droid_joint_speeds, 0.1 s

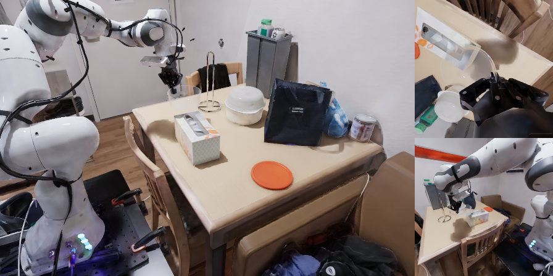R joints 86 45 -60 -91 33 113 -3, 534 412 190, 5 -12 -99, -37 92 -13, 8. Camera 69 -610 698, 44 69 -57, 84 -54 0

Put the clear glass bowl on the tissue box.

[0.35, -0.38, -0.40, -0.75, -0.16, 0.35, -0.26, 1.00]
